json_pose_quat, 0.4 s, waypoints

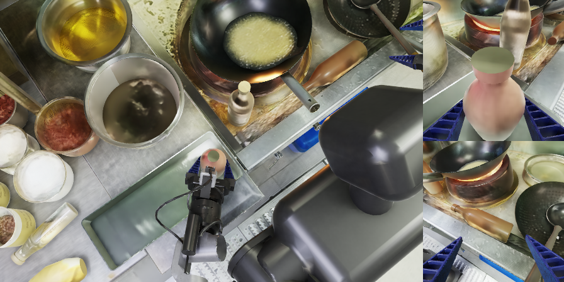R 239 -514 188, 72 40 -57, 48 -88 -1, 103. L 296 118 71, 67 -66 -35, -70 -71 0, 78. Camera 109 263 1165, 21 -16 -97, -59 -81 0
{"right": {"position": [0.239, -0.514, 0.188], "rotation": [0.121, -0.859, -0.218, -0.448], "gripper": 0.103}, "left": {"position": [0.296, 0.118, 0.071], "rotation": [0.217, 0.760, -0.312, 0.527], "gripper": 0.078}}

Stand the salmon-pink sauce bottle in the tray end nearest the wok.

{"left": {"position": [0.298, 0.117, 0.071], "rotation": [0.218, 0.758, -0.311, 0.531], "gripper": 0.059}}
